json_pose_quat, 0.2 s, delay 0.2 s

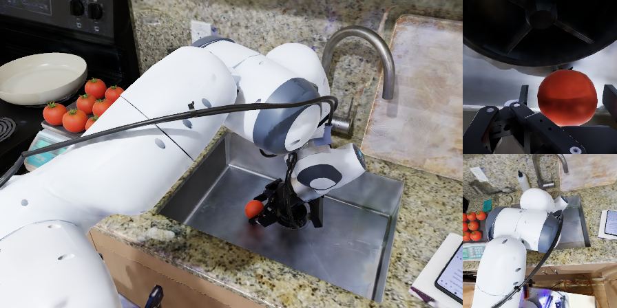R 558 22 21, -23 67 -71, -95 -33 0, 78. Camera -92 -307 825, 66 41 -63, 53 -85 0
{"arm": {"position": [0.558, 0.022, 0.021], "rotation": [0.222, -0.753, 0.536, 0.310], "gripper": 0.078}}

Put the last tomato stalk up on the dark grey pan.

{"arm": {"position": [0.558, 0.023, 0.021], "rotation": [0.219, -0.752, 0.537, 0.313]}}
